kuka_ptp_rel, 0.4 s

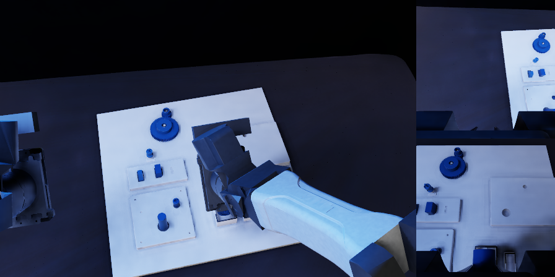R joints 27 103 67 -17 14 18, 391 -84 63, 63 5 -78, 7 -100 -1, 29. L joints -9 81 73 -43 -6 -7, 346 210 190, 63 1 -78, 2 -100 0, 23. Camera -3 3 823, 57 -9 -82, -15 -99 0

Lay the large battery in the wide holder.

R: PTP_REL {A1 0.12, A2 0.73, A3 -0.74, A4 1.28, A5 0.18, A6 0.23}
R: GRIP(0.0)
L: GRIP(22.7)
